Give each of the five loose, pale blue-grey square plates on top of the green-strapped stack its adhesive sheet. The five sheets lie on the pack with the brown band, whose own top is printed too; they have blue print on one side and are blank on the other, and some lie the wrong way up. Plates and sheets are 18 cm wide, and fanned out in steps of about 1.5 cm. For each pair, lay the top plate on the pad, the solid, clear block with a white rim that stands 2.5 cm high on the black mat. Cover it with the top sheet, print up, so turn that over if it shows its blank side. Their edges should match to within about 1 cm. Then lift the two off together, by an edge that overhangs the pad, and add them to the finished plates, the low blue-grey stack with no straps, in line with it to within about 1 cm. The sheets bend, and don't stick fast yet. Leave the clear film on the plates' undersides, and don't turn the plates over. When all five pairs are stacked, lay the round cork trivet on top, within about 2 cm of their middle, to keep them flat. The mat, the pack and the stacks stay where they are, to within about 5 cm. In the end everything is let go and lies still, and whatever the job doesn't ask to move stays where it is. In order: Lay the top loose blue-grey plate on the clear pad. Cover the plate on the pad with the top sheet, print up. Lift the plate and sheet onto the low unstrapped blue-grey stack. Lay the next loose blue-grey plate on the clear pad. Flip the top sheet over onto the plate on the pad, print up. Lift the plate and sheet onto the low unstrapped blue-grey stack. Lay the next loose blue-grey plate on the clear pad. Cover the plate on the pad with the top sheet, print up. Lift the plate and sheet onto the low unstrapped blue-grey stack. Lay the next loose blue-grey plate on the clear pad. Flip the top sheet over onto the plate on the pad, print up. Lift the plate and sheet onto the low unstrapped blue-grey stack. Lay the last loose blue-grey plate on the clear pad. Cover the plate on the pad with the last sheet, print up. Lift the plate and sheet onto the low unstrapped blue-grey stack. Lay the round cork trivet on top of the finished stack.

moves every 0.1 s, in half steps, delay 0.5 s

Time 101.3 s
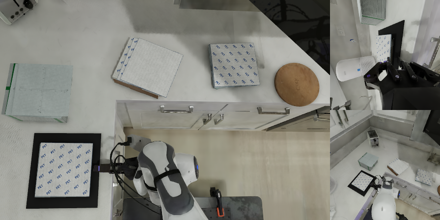C576 R455740259410543500543590500031e540622186

R490500501
R477500501
R463502501
R454506500
R456510501
R461512501
R471514503
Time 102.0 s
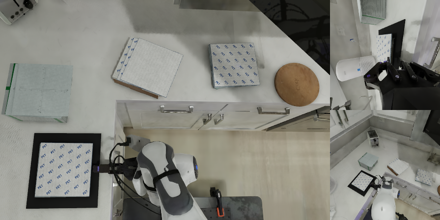C576 R454740259410543500543590500031e539622186

R483514502
R492514502
R495512502
R495512502
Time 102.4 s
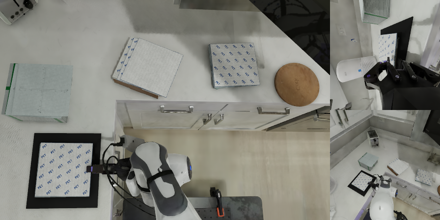C576 R449739259409542500542591500031e539622187

R496510500
R496508500500500496470
R497506501499500497470
R501504503500500500473
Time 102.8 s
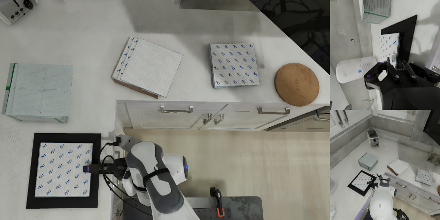C576 R447739259409542500542591499031e538622188

R503500504500500500483
R504500502500500500489
R504500502500500500489
R504502500500500500489
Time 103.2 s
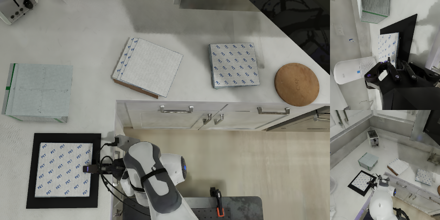C576 R446740259410543500543590500027e538622189

R504502500
R504502500
R504502500
R504502500
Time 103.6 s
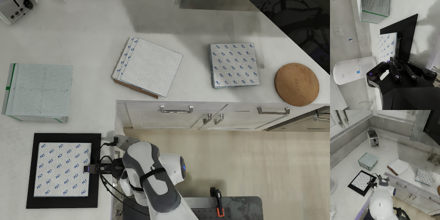C576 R446740259410544500544590500011e538622190

R503484499499500511490
R503466499500500521490
R501438498500500534490
R500418496500500543490
R506400497500500543491
R514388499501500539493
R536380508502500530494
R555372516503500524495
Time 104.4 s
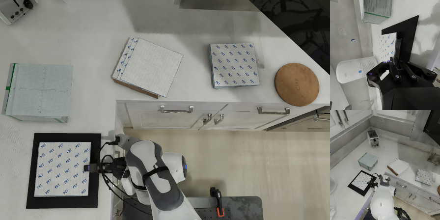C576 R446738259408539500539592500010e539622190

R585378528501500514495
R609384534499498506495
R630404545
R640420553496500498495
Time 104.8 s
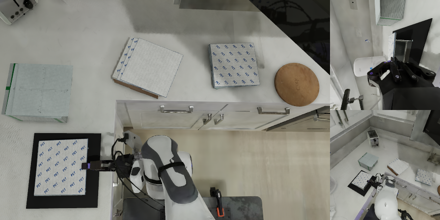C576 R446726261402520500520598499006e540622189

R646444563495508497495
R646462570493516496495
R645478572492528498495
R644488574492538498495
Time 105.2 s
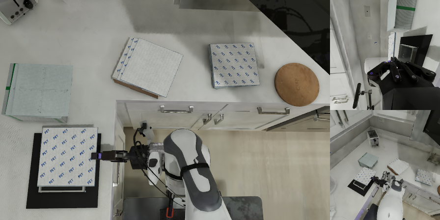C576 R456713268401513502513599501006e543621183

R644496574492548498495
R647502577493556496495
R646504579493560496495
R647502577494564499495
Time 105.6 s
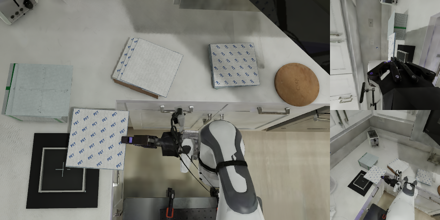C576 R479705280401514509515599501006e546621180

R645500576494564499495
R647500577496566500495
R647500577496566500495
R648502580496564500495
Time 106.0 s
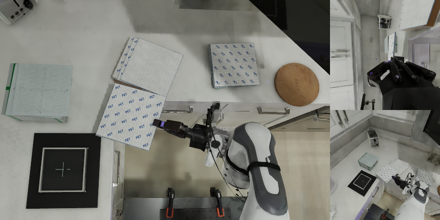C576 R507706296408517535516599496006e548621180

R649504583496564498495
R651506591498562499495
R648516596498562499495
R648526600498560499495
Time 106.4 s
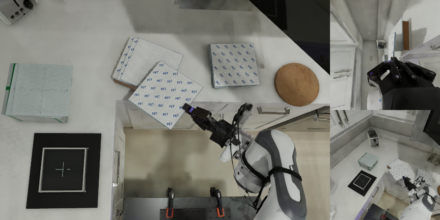C576 R531709309426519564515598487006e549621180

R638542597498556499495
R630552595498552499495
R609554584497544501495
R592550575497536501495
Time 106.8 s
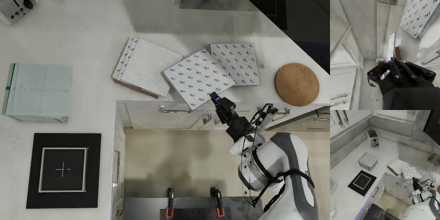C576 R555711321453522585510598481006e550621182

R556530555498524499495
R531508539500512500495
R511490526
R502480517
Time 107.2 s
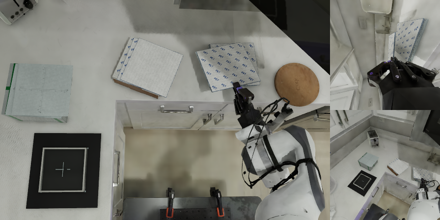C576 R576717332481523595504597477006e554622193

R500476513
R499478511
R496480507
R495486504
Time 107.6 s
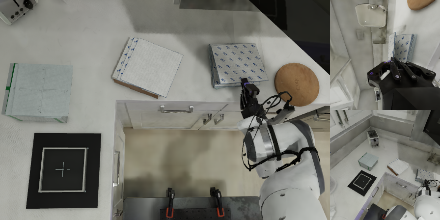C576 R586725338492526596502597474006e558625203

R495490502
R496494498
R497496496
R498498495
